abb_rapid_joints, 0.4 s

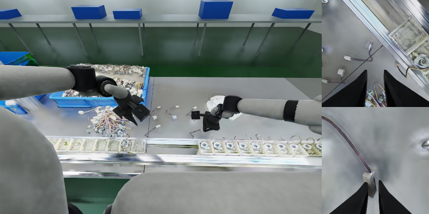R joints -49 48 -72 -95 11 38 -42, 460 -183 16, 2 17 -99, 98 -19 -1, 14. L joints -72 74 -80 -117 -2 -16 -61, 373 154 202, -9 -29 -95, -71 69 -14, 23. Torso joints 629. Base. Camera 67 60 594, 70 0 -71, 0 -100 -1
T_ROB_R: MoveAbsJ [-48.7,48.5,-71.9,-95.2,11.2,38.3,-42.1], vmax, fine, tool0;
T_ROB_R: g_MoveTo 13.9;
T_ROB_L: MoveAbsJ [-72.1,73.6,-79.9,-117.2,-2.0,-15.6,-61.1], vmax, fine, tool0;
T_ROB_L: g_MoveTo 22.9;
Set_torso [629.2];
Set_base [0.0,0.0,0.0];

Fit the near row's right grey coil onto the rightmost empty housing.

T_ROB_R: MoveAbsJ [-52.3,49.4,-70.3,-97.6,12.9,35.4,-46.5], vmax, fine, tool0;
T_ROB_R: g_MoveTo 0.0;
T_ROB_L: MoveAbsJ [-70.6,76.2,-79.9,-119.7,-4.5,-17.8,-48.5], vmax, fine, tool0;
T_ROB_L: g_MoveTo 23.6;
Set_base [-0.1,0.0,0.0];
